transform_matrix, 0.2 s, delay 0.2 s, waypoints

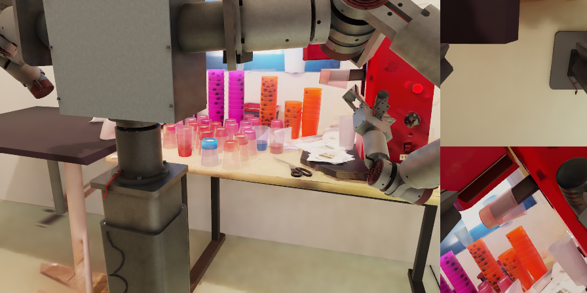R 371 -489 297, 95 6 31, 23 -80 -55, 81. L 308 471 184, -3 1 -100, 0 -100 -1, 82. Camera -682 -428 456, 89 33 -30, 34 -94 -1
right matrix: -0.216 0.235 0.948 0.371 -0.591 -0.804 0.064 -0.489 0.777 -0.546 0.312 0.297; gripper: 0.081
left matrix: 0.999 0.004 -0.032 0.308 0.004 -1.000 0.010 0.471 -0.032 -0.010 -0.999 0.184; gripper: 0.082

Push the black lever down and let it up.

right matrix: -0.235 0.186 0.954 0.379 -0.434 -0.898 0.068 -0.499 0.870 -0.398 0.292 0.310; gripper: 0.066
left matrix: 0.999 0.004 -0.033 0.308 0.004 -1.000 0.010 0.471 -0.033 -0.010 -0.999 0.184
